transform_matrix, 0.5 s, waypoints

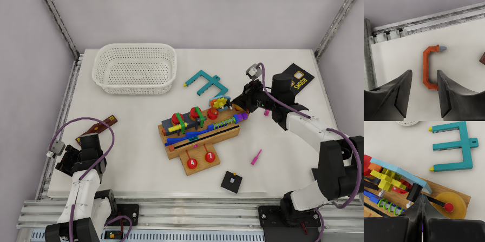R 381 -136 149, 58 71 -40, 70 -68 -19, 0. L 153 456 51, 20 84 -50, 97 -24 0, 38. Camera -182 46 958, 50 1 -86, 1 -100 -1
right matrix: 0.410 0.703 0.582 0.381 0.165 -0.684 0.710 -0.136 0.897 -0.195 -0.397 0.149; gripper: 0.000
left matrix: 0.122 0.971 0.204 0.153 0.485 -0.238 0.841 0.456 0.866 -0.004 -0.500 0.051; gripper: 0.038

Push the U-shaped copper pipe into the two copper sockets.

right matrix: 0.406 0.704 0.583 0.383 0.163 -0.684 0.712 -0.135 0.899 -0.194 -0.392 0.149
left matrix: 0.121 0.971 0.205 0.153 0.485 -0.238 0.842 0.456 0.866 -0.003 -0.500 0.051; gripper: 0.039
